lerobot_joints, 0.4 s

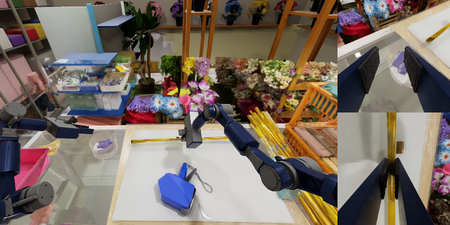R joints -35 105 86 -34 3 62 -83, 723 -64 48, 42 24 -87, 90 4 44, 9. L joints -130 -86 69 -77 -31 88 47, 706 415 130, 59 -48 -65, -58 -81 8, 36. Torso joints 646. Base. Camera 111 1 659, 81 2 -58, 1 -100 -2
{"right_j1.pos": -35.5, "right_j2.pos": 104.8, "right_j3.pos": 85.6, "right_j4.pos": -33.9, "right_j5.pos": 3.1, "right_j6.pos": 61.7, "right_j7.pos": -82.8, "right_grip.pos": 10, "left_j1.pos": -130.2, "left_j2.pos": -86.2, "left_j3.pos": 69.1, "left_j4.pos": -77.5, "left_j5.pos": -31.1, "left_j6.pos": 88.5, "left_j7.pos": 47.3, "left_grip.pos": 41, "t1.pos": 646.1, "forward.pos": 0.0, "left.pos": 0.0, "turn_left.pos": 0.0}

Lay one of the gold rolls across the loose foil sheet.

{"right_j1.pos": -35.5, "right_j2.pos": 104.7, "right_j3.pos": 86.2, "right_j4.pos": -32.6, "right_j5.pos": 3.3, "right_j6.pos": 60.2, "right_j7.pos": -83.3, "right_grip.pos": 0, "left_j1.pos": -130.2, "left_j2.pos": -86.2, "left_j3.pos": 69.1, "left_j4.pos": -77.5, "left_j5.pos": -31.1, "left_j6.pos": 88.5, "left_j7.pos": 47.3, "left_grip.pos": 42, "t1.pos": 646.1, "forward.pos": 0.0, "left.pos": 0.0, "turn_left.pos": 0.0}
